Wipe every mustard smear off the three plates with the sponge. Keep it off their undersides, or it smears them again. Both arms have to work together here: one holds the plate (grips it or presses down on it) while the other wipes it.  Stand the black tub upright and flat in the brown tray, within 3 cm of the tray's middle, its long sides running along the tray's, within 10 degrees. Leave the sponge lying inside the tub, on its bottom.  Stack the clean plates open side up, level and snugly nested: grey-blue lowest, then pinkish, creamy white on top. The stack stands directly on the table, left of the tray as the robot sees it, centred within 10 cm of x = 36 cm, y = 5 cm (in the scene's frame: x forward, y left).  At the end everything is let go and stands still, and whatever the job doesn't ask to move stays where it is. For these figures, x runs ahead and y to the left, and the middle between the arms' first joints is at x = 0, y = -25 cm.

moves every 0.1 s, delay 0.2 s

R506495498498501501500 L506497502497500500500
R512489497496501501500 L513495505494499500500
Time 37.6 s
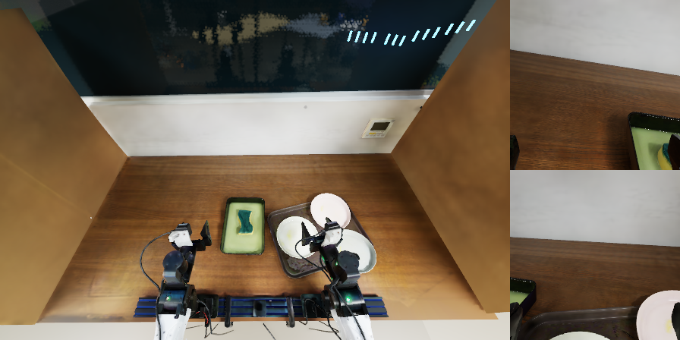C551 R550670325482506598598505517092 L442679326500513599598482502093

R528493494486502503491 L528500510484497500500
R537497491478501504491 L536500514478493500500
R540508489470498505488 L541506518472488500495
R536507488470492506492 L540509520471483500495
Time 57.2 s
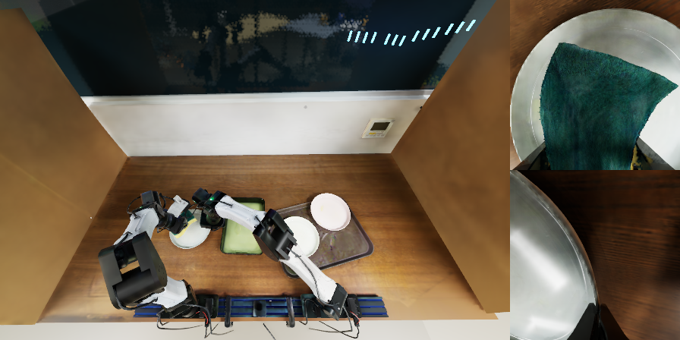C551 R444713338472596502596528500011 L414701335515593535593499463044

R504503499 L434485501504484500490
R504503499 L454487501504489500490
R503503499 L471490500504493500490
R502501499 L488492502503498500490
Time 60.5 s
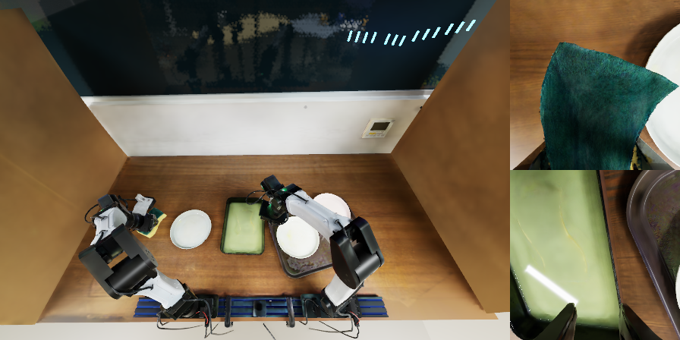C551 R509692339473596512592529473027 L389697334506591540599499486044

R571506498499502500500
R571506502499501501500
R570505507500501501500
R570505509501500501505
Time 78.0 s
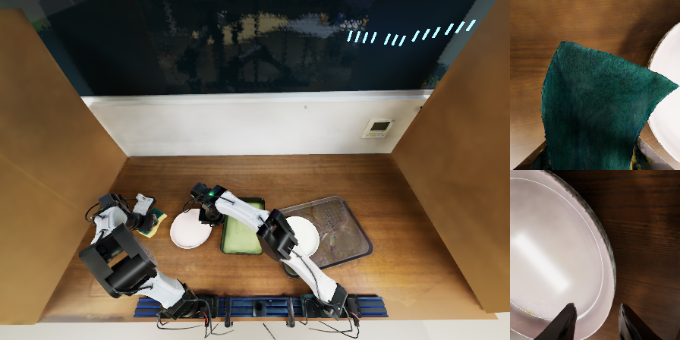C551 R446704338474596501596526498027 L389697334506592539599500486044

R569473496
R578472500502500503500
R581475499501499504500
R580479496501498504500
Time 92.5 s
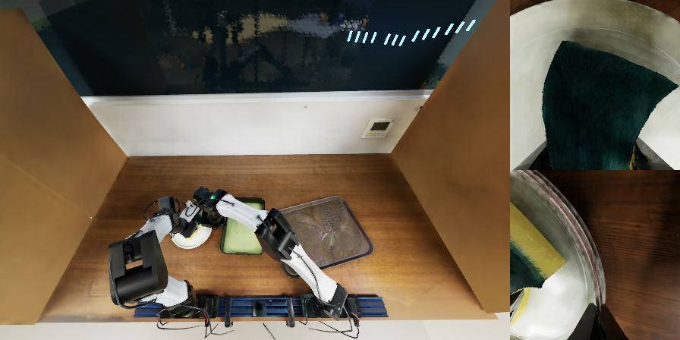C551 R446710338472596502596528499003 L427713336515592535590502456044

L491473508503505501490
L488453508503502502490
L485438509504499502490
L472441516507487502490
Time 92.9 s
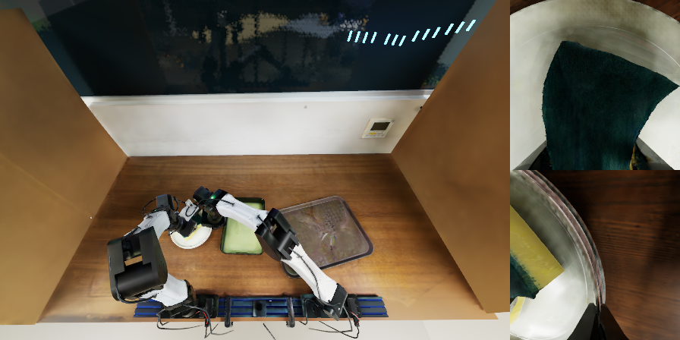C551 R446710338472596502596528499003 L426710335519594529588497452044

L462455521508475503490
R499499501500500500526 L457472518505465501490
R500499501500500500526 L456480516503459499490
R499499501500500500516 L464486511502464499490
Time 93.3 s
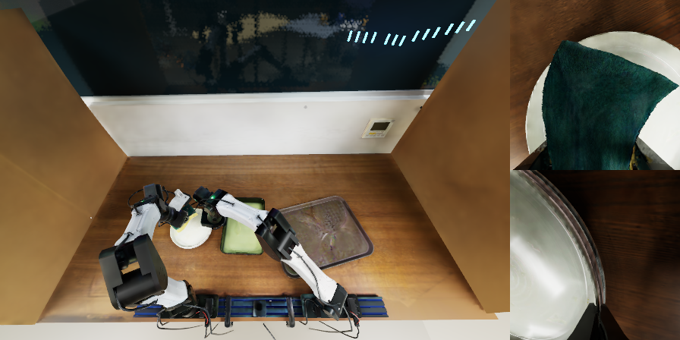C551 R445710338472596502596528499011 L418696340511593536595501469044

L473492504501471499490
L483495500500482499490
L488494501501489500490
L491494502502494501490
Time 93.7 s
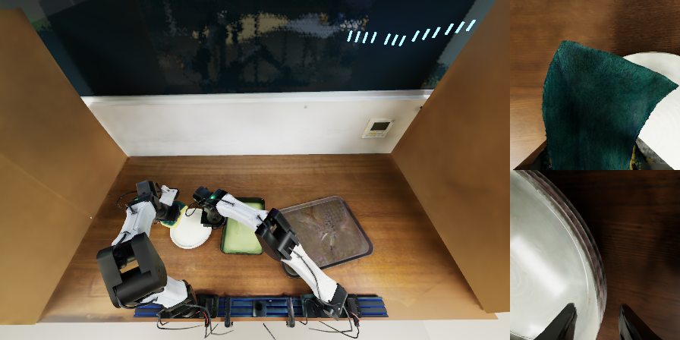C551 R445709338471596502596529499027 L411695342501593537600500498044

R501503499 L493493503502496501490
R501503499 L493493503502497501490
R501503499 L494493503
R501503500 L494493503
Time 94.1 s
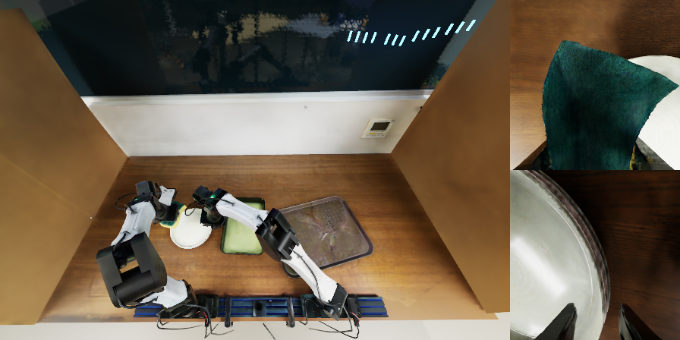C551 R445709338471596502596529499027 L411695342500593537600499502044

R501503500 L496494503
R501503500 L497496502
R501503500 L499497501
R501503500 L499498500
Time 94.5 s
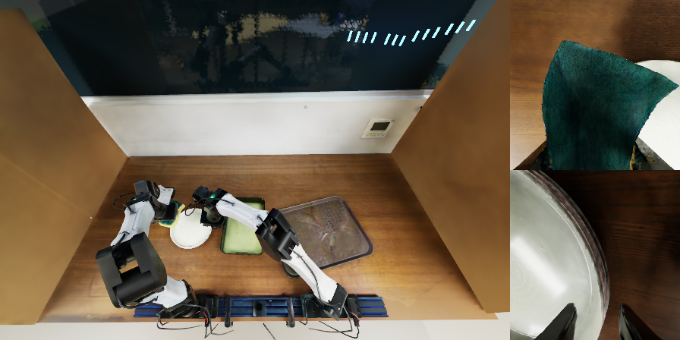C551 R445709338471596502596529499027 L409694342498592538600500504044

R501503500
R501503500
R501503500
R501503500
R500503499
R500503499
R501503500
R501503500
R500503499
R500503499
R501503500
R501503500
R501503500
R500503499
R500503499
R501503500
R501502500
R498487501501500501500
R495472503502500502500
R499458502501500502500 L511503496
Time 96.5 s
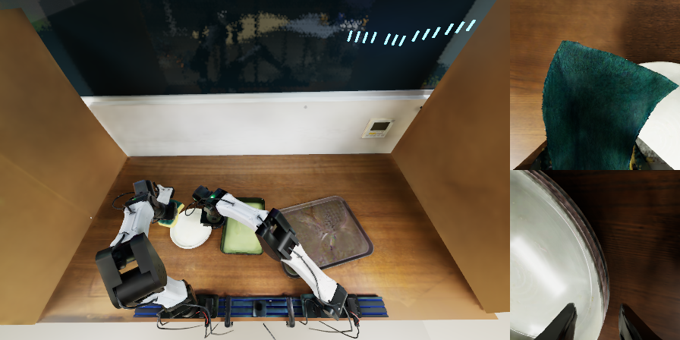C551 R445709338472596502596528499027 L409693343498592539600500504044

R502451501 L521506492498500499490
R529465496500501501505 L542509490497499499490
R551473492500503500505 L559513490496497498490
R573471491501504501508 L569511494497495499490
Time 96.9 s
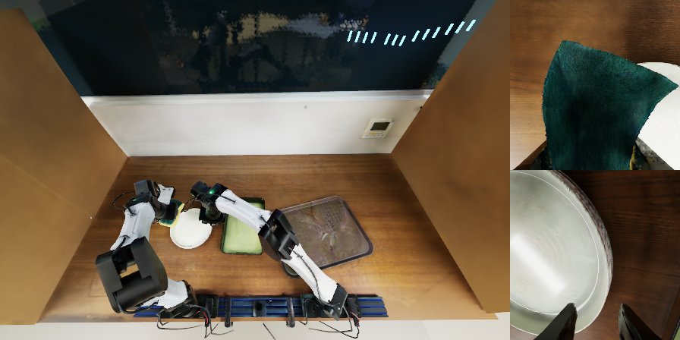C551 R448702337474597500597526498029 L414692342498592540600501503044

R581466496503505504506 L569507498498492499490
R585468496503505505509 L569509496497489500490
R585474493503504505506 L568514492496487500490
R583479491503503504508 L568512493497486500490
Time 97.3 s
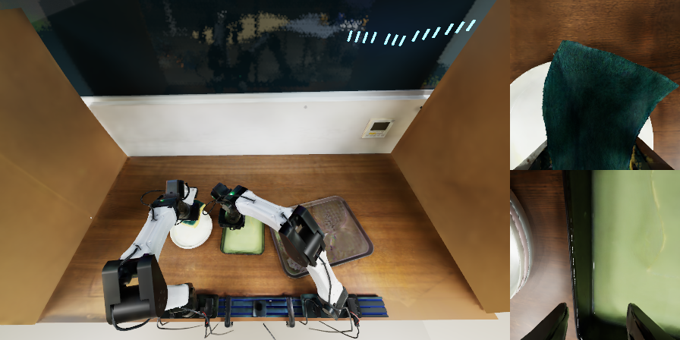C551 R471699332477597500597523492038 L437692342501592540600500498044

R581481490502502504506 L568508497499486500490
R580482491503501504509 L565515494497486502490
R579483491503501504506 L562519491495486503490
R580485488503500504508 L549529491496486504490
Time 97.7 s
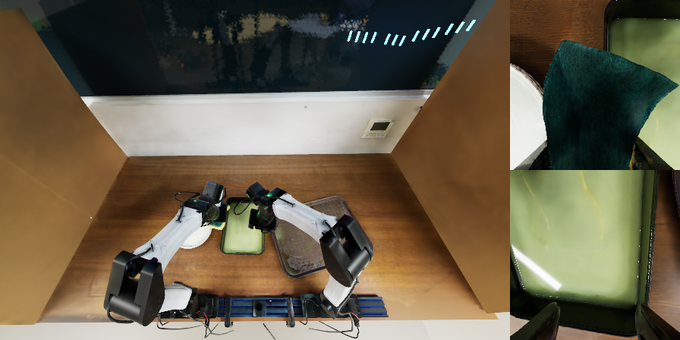C551 R504694329476597503596524484050 L467693339501592539600498501044

R579486487502499504506 L538535495498487504490
R578483491504498504508 L520547495499489504490
R575480496507497504506 L510556493498492505490
R576480498508497504509 L499555489497494506490
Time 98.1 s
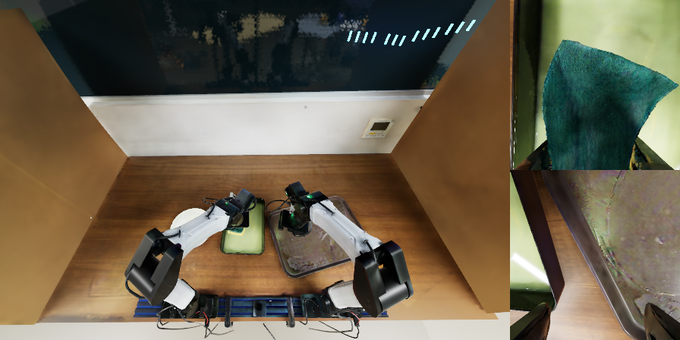C551 R533691325476597504594525475060 L484702336498593536600499508044

R578483498508496503506 L493553485495496507490
R579487495506495502508 L496533493498497504490
R580487496507493501506 L499518500501498503490
R581487497507493501509 L498512498500498503490
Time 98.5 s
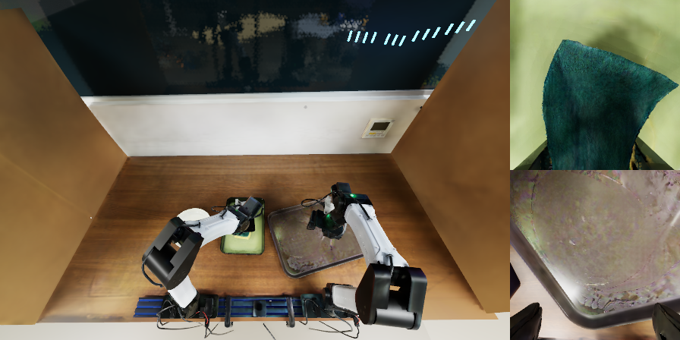C551 R562687322475597507591526467071 L486714336497593536599499512044

R582489495506493500506 L496513495499498504490
R583489494506493499508 L495514494498499504533
R584489493506494498506 L495514494498499505533
R582490492505495498508 L495514493498499505526
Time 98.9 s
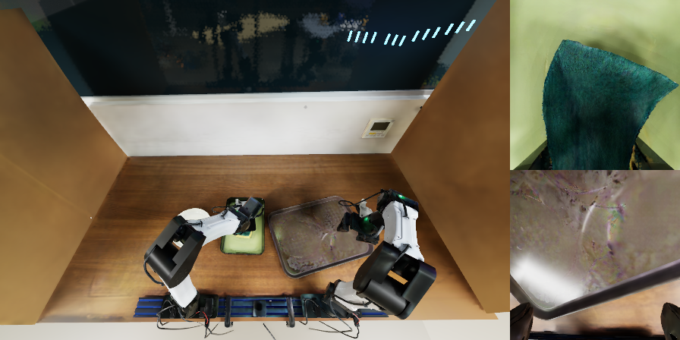C551 R587685319473596509589528464080 L487713337498593538599497513046

R580491491504495498506 L495514493498499505500
R558493491503495498505 L499493498500499502500
R537495490503495498500 L503471503503499500500
R515494493502496499500 L505453502503500499500
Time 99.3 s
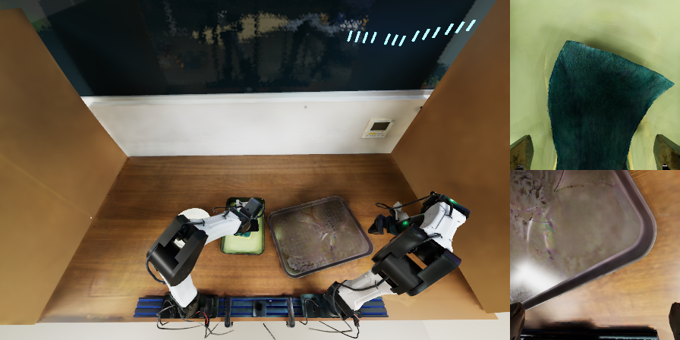C551 R617683315473596511588529463090 L487715337496593537599499513075

R508494497502497499500 L510437506505500497500
R504495499502498499500 L527443506504503500487
R503495499 L542457504502506504487
R503495499 L560474502500509508474
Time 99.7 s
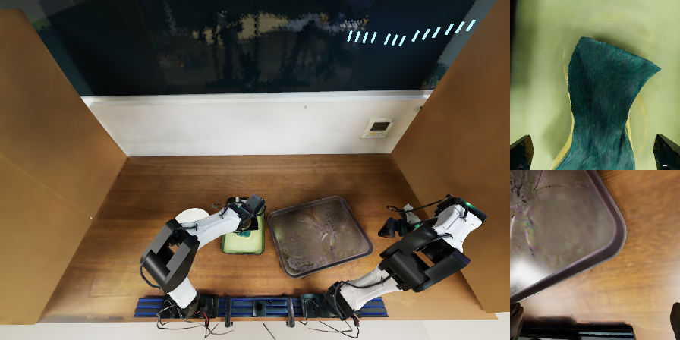C551 R620683313473596511589529466091 L487702335492593535599504512069

R503495499 L566487501498509511480
R502496500 L550494500499507510483
R501497500 L532495499500504507492
R500498500 L513494501501501504500
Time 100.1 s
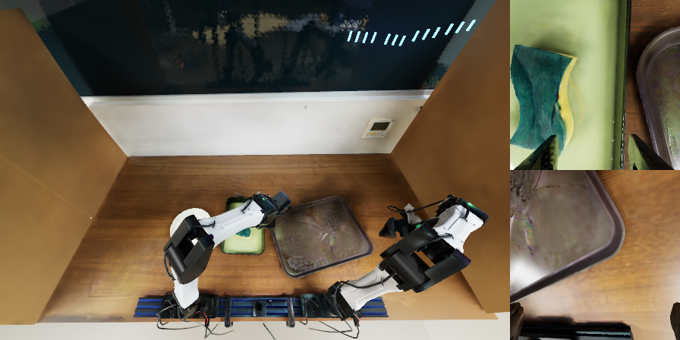C551 R621683313474596511590529466091 L506696333488593533599513500042

R500498500 L505494504
L502495503
L501496502
R499498501 L502496502
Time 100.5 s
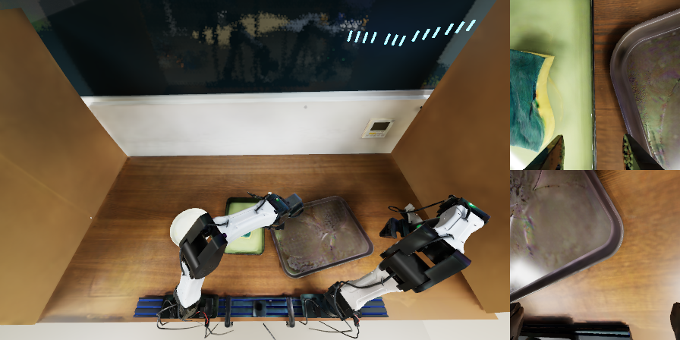C551 R621682312474596511590529467091 L510696333484593534598518497037

R499498501 L502496502
L502497501
hold
hold
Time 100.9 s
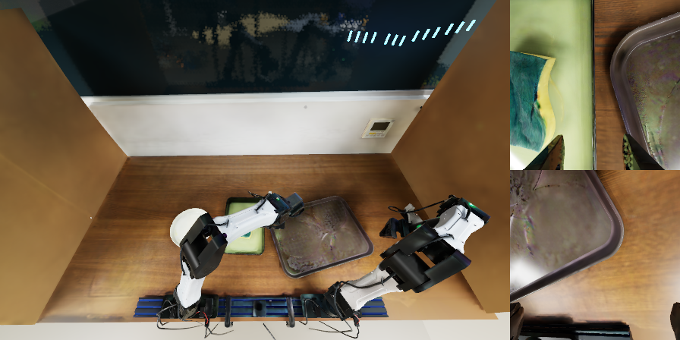C551 R621682312474596511590529467091 L511695333484593534598518498037

hold
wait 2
L495509497499500502495
L491517494498501503495
L488531493497501504489
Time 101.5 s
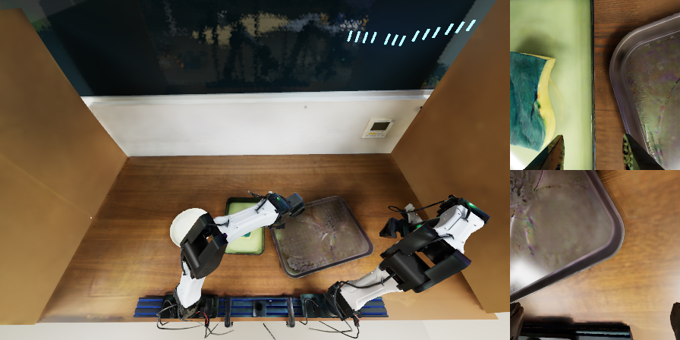C551 R621682313473596511590529467091 L511695333484592534598518498035

L486541494497502504491
L485543496497502504495
L484541497496502504500
L485535500497502503500
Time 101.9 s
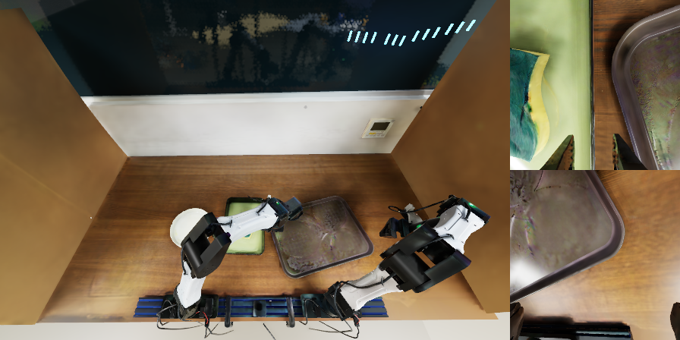C551 R621682313474596512590529467091 L510704332483592534598519497024

L485531502498501502500
L490519504499501501500
L495509505500501500500
L497504504
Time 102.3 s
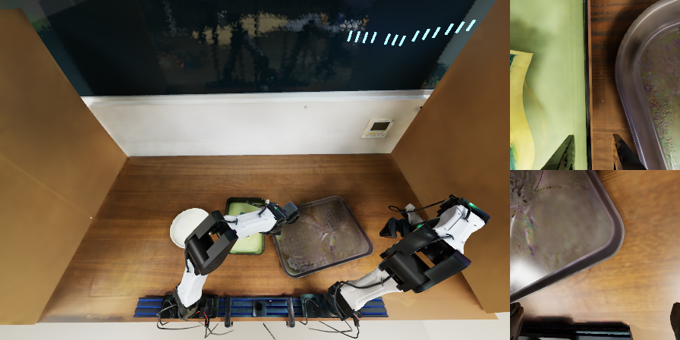C551 R621682313474596512590529467091 L508712333483592534598519497023

L496504503
L495504502
L495504502
L495504502
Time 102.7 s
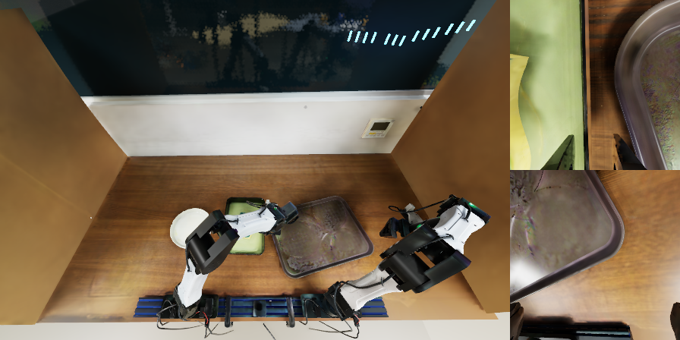C551 R621682313474596512590529467091 L509712334484592535598519497023

L495504502
L495504500
L495504498
L496504497
L497502498
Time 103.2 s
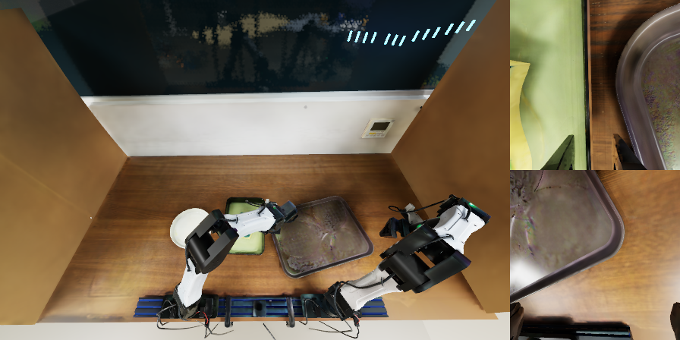C551 R621682313474596512590529467091 L508713335484592535598518496023

hold
hold
hold
L500500500500500499477
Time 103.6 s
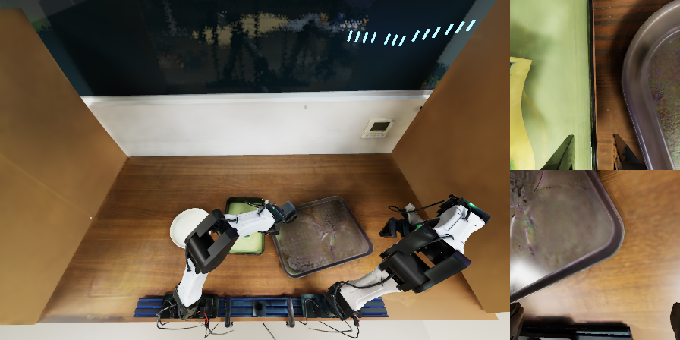C551 R621682313474596512590529467091 L507713335483592535598519496023

L501500500500500499477
L501499500500500500494
hold
hold
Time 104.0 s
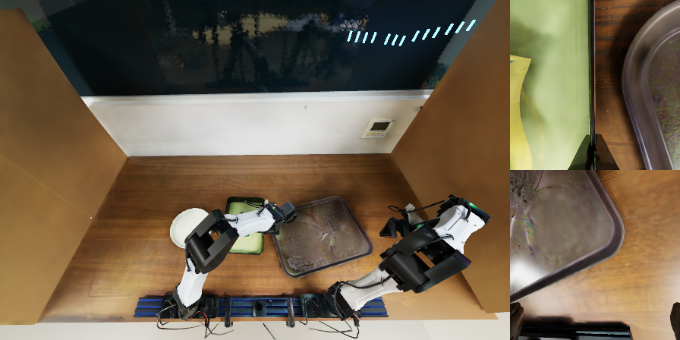C551 R621682313474596512590529467091 L508714335484592535598519496003

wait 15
L504478507503500498498
L507457513507501497498
L505444515509500498498
L503434516511500499498
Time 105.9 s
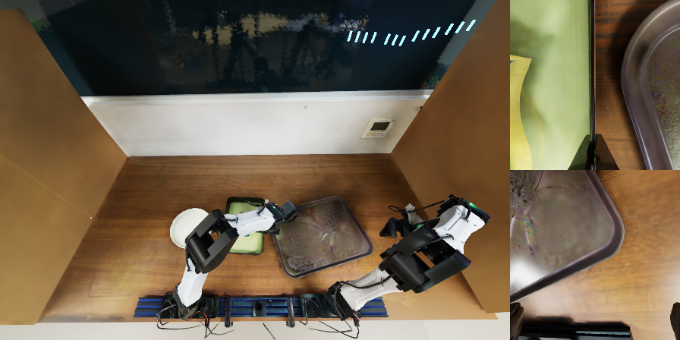C551 R621682313474596512590529467091 L508712334483593532598519495003

L511437510511505498498
L523443505512510497498
L543457495511519498498
L557469486509526499498
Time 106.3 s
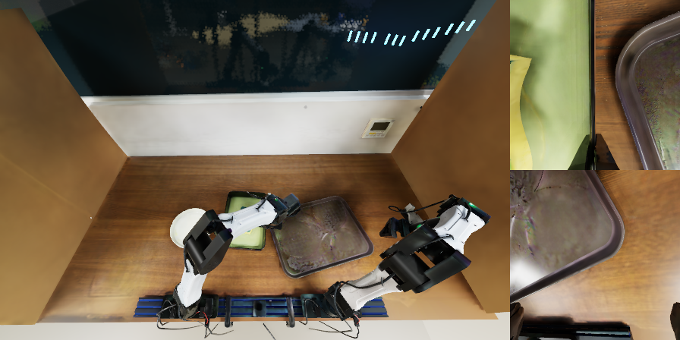C551 R621682313474596512590529467091 L510701335484593533598520493003

L564476483508530499498
L563485483507531501498
L560491483505531502498
L560490484505532501498
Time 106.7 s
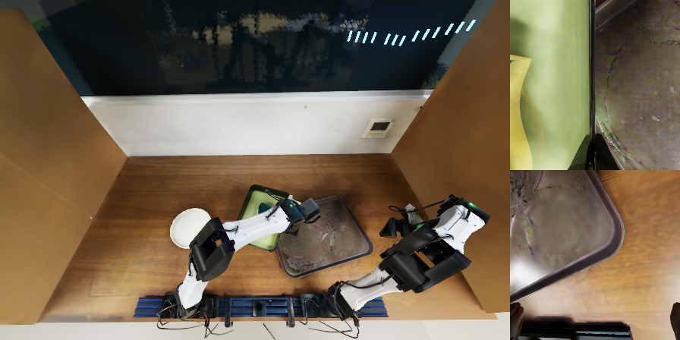C551 R621682313474596512590529467091 L530694327499592540591518463003

L561487485506533500498
L561484486507534499498
L560485487507534499498
L559486488506534498498
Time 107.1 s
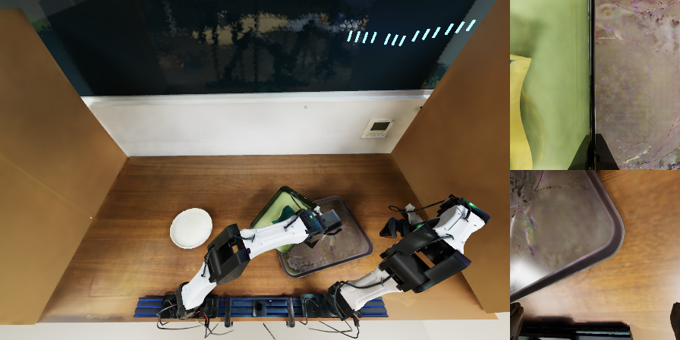C551 R621682313474596512590529467091 L549695320511592538573519434003

L556490489506534498498
L552494489505534499498
L539505491504527500498
L529513493504521500498
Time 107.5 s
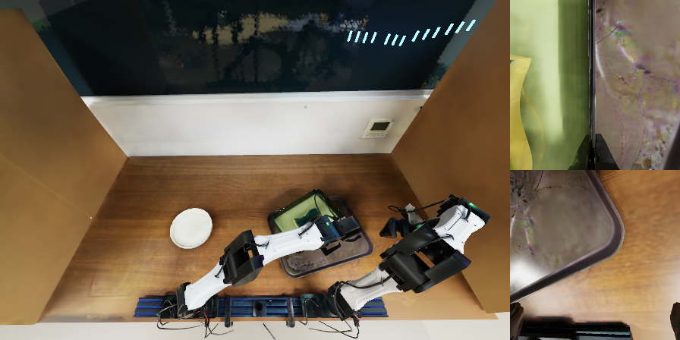C551 R621682313474596512590529467091 L566696315524591533546519413003

L514526496503513501498
L506533498502507500498
L499531497501503501498
L495530495499501502498
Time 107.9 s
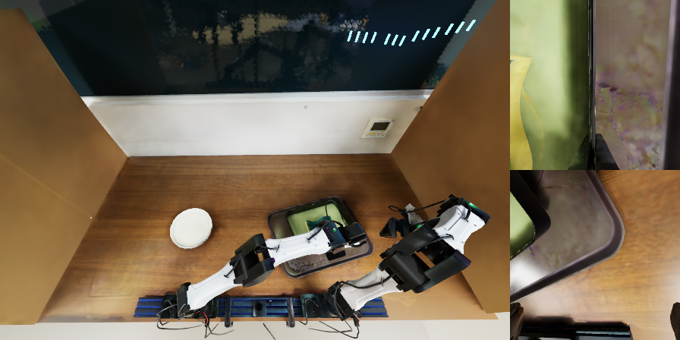C551 R621682313474596512590529467091 L572706313527592528529520406003

L501513496499500499498
L506500497499500497498
L505499496
L505499497
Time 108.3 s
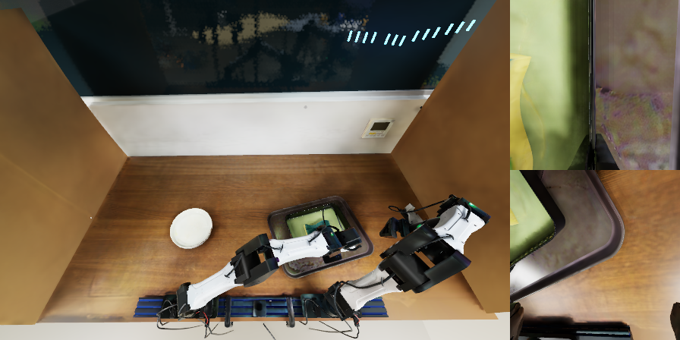C551 R621682313474596512590529467091 L570713312525593526527519406003

L505499497
L505499497
L505499496
L505499496
L505499497
L504499497
L504499497
L504499497
L502499498
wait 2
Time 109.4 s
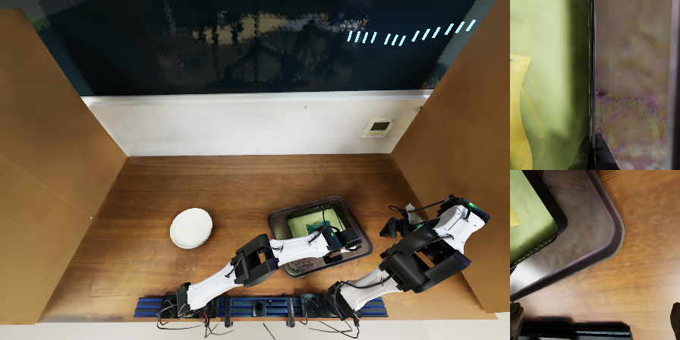C551 R621682313474596512590529467091 L571713311527593526527518405003

hold
L499500500500499500540
L499500500500499500540
L497501500499500501534
L496501500499500501512
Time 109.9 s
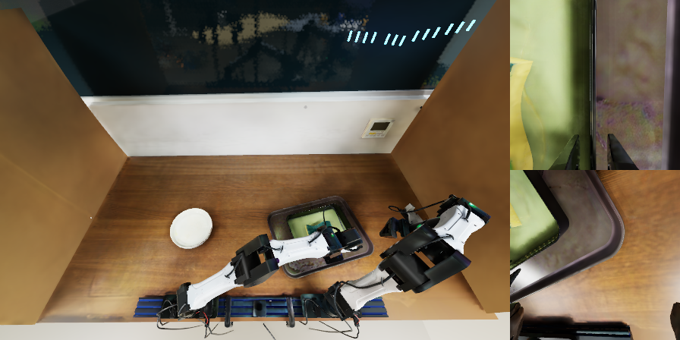C551 R621682313474596512590529467091 L572712311528592526528518406041

L496501500499500501506
L496501501
L496501501
L496501501
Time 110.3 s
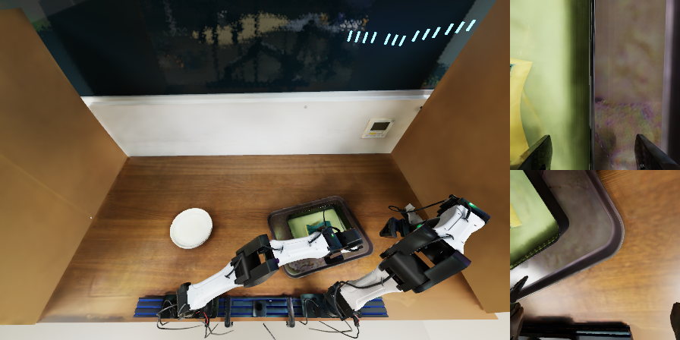C551 R621682313474596512590529467091 L572713311528592526528518406052

L500483501501500499500
L504465501502500496500
L506451502502500495500
L509436503503500492500
L508431502503500492513
L504433500502500493513
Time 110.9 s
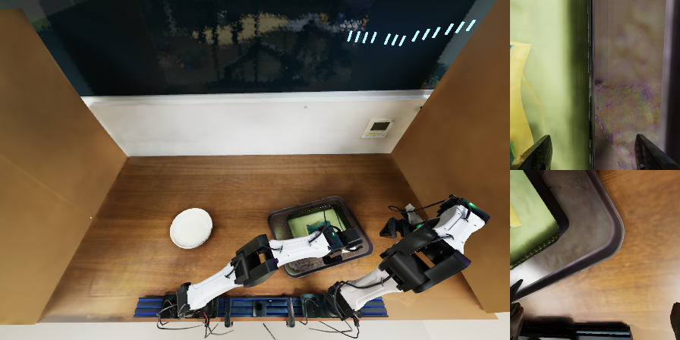C551 R621682313474596512590529467091 L570708310524594525527518405052

L501440499502500495527
L499445497501500496521
L502454497502500495517
L505465498502500495508
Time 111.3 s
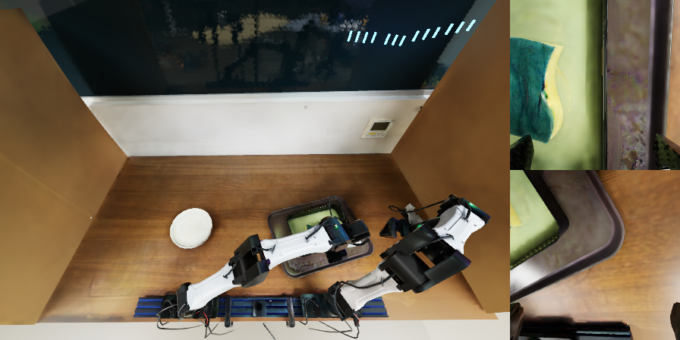C551 R621682313474596512590529467091 L567691310523594525527518405084

L504481498501500497500
L507488499501500497500
L505500499
L506504499
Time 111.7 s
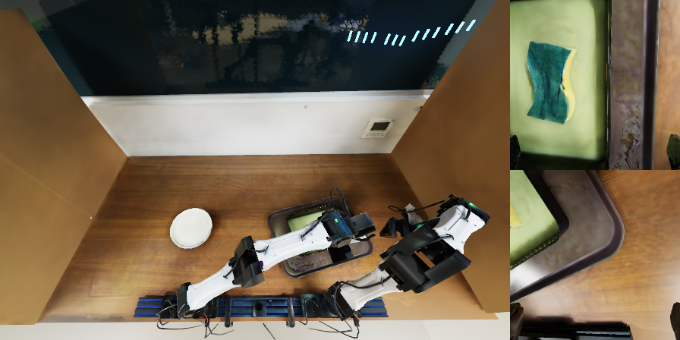C551 R621682313474596512590529467091 L567682309527593526527518406092

L506507499
L506507499
L504506499
L502504499
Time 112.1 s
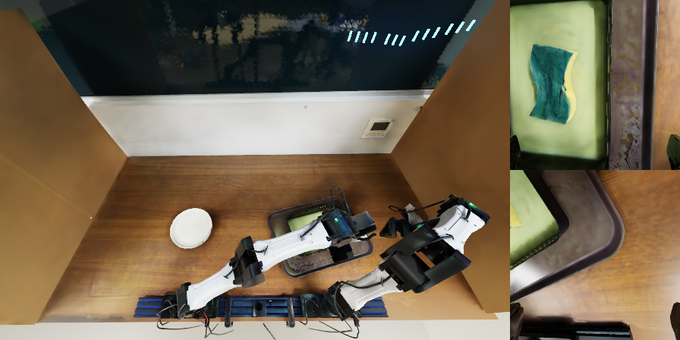C551 R621682313474596512590529467091 L568681309527593526528518406092

hold
hold
hold
hold
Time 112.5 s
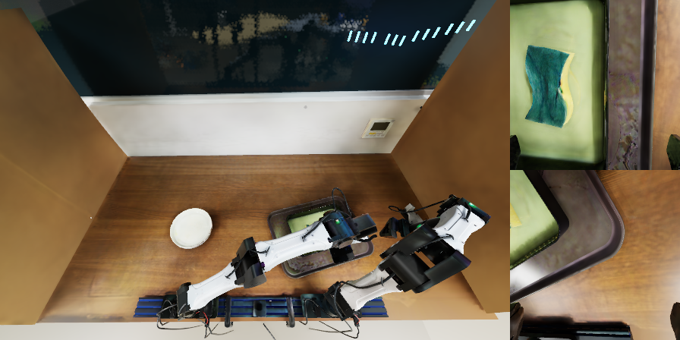C551 R621682313474596512590529467091 L568683309527593526527518406092

hold
hold
hold
hold
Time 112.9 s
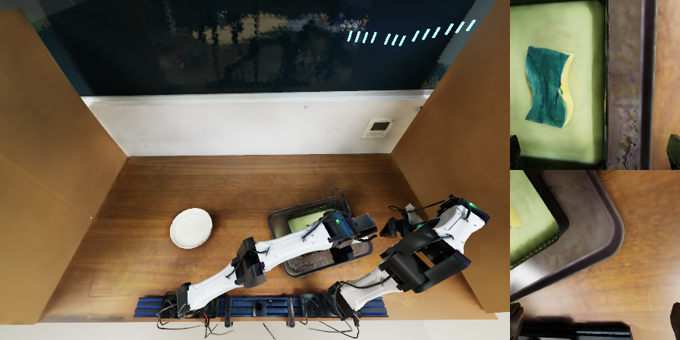C551 R621682313474596512590529467091 L568683309527593526527518406092

hold
hold
hold
hold
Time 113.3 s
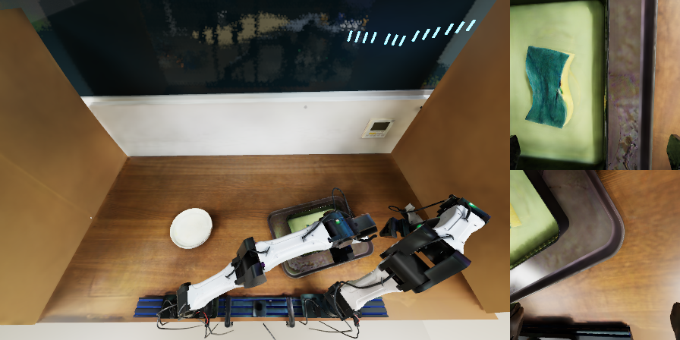C551 R621682313474596512590529467091 L568683309527593526527518406092

hold
hold
hold
hold
